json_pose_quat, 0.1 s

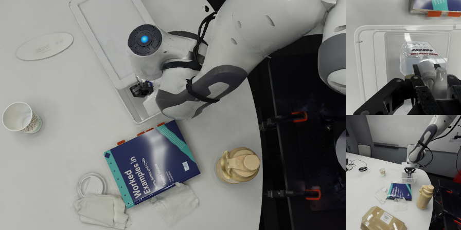R 523 -235 126, -2 2 -100, 92 38 -1, 26. Camera 504 61 1130, -2 -21 -98, -99 10 0
{"arm": {"position": [0.523, -0.235, 0.126], "rotation": [0.013, -0.555, -0.832, -0.002], "gripper": 0.026}}

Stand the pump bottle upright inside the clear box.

{"arm": {"position": [0.525, -0.236, 0.123], "rotation": [0.001, -0.552, -0.834, 0.001], "gripper": 0.000}}
